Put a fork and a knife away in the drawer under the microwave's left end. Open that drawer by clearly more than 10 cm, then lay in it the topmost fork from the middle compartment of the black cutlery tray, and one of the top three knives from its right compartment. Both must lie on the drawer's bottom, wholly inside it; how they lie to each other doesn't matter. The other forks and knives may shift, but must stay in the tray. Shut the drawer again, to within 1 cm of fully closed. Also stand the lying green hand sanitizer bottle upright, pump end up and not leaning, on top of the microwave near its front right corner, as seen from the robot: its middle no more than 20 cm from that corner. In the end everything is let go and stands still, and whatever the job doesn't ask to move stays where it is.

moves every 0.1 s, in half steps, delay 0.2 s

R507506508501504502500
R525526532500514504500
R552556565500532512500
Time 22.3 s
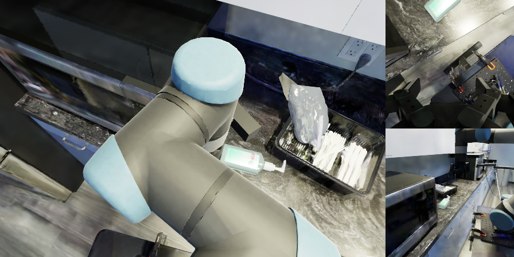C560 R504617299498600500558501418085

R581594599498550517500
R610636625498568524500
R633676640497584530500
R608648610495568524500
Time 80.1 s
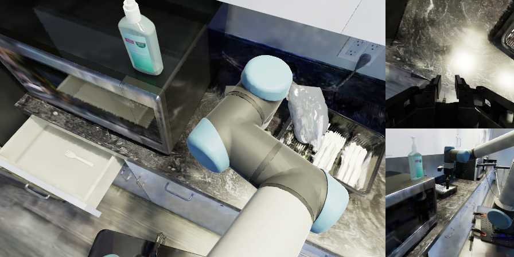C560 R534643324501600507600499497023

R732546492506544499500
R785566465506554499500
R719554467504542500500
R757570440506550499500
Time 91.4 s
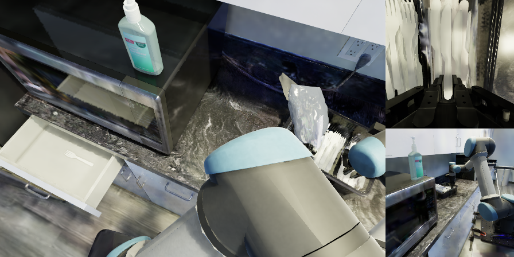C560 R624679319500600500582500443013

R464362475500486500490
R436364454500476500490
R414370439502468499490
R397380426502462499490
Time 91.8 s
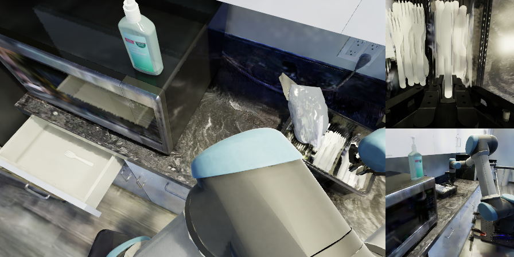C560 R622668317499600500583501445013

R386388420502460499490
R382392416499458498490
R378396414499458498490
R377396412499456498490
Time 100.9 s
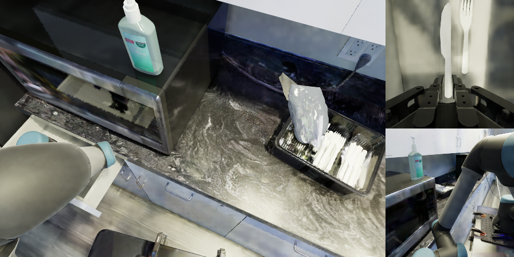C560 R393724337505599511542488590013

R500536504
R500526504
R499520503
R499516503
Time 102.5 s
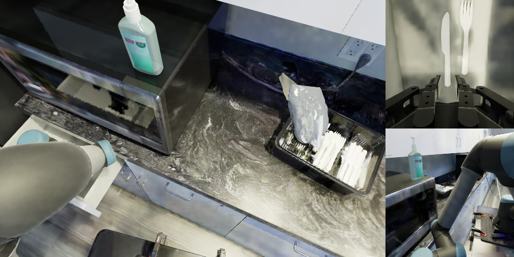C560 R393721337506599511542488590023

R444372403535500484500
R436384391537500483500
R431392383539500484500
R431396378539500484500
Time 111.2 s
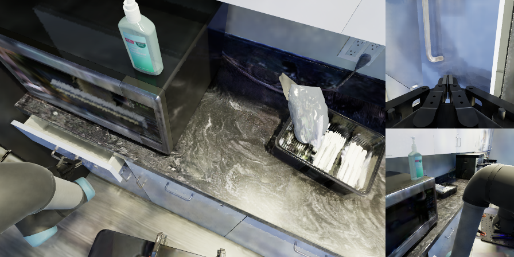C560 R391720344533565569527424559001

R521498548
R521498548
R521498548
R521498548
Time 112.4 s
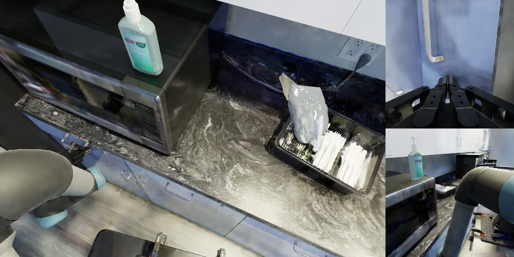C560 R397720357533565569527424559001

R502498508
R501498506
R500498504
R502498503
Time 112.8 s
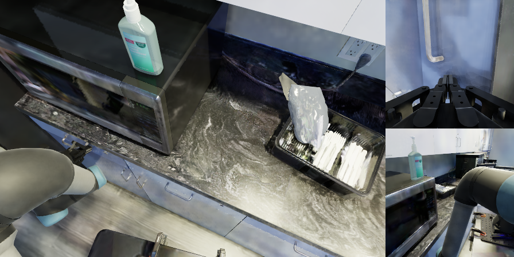C560 R397720358533565569527424559001

R494488490
R487476473
R471452438
R454428406
R444408380
R436394363
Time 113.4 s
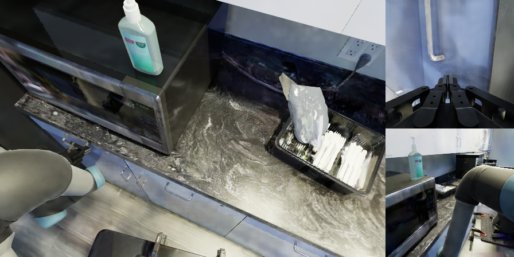C560 R396718356533565569527424559001

R450414390500498500540
R449406389490498506540
R449398389478498510540
R460416412480500509540
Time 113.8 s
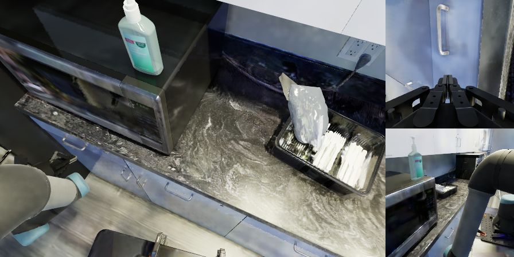C560 R389708342533565569527424559001

R472436433483500507540
R485460458491500505540
R492478475495500503540
R496486486498500501540
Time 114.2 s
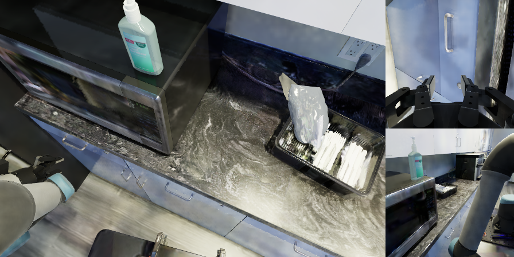C560 R384698332530571564530429564041

R497492490498500501533
R499494494500500500519
R498496497500500500506
hold
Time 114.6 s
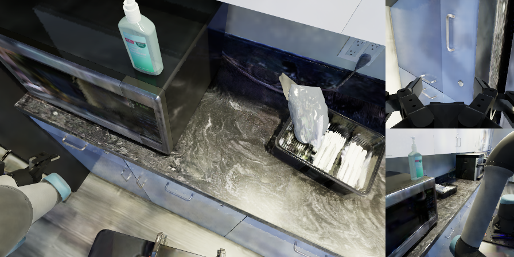C560 R384696330530572563530431565080

hold
hold
hold
hold
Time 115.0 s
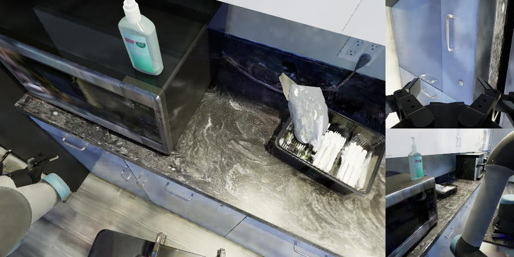C560 R384696329530572563530431565085

hold
hold
hold
hold
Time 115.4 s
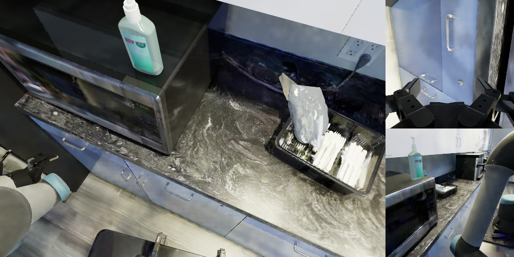C560 R384696329530572563530431565085

hold
hold
hold
hold
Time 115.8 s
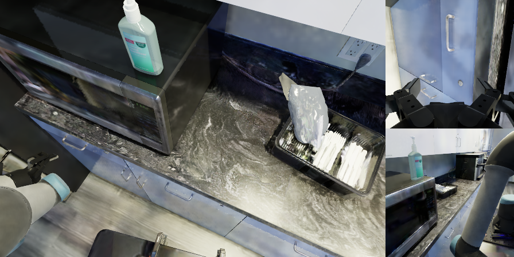C560 R384696329530572563530430565085

hold
hold
hold
hold
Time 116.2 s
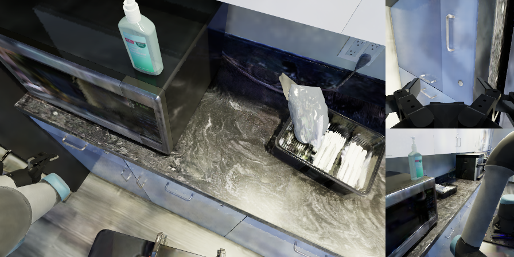C560 R384696329530572563530430565085

done
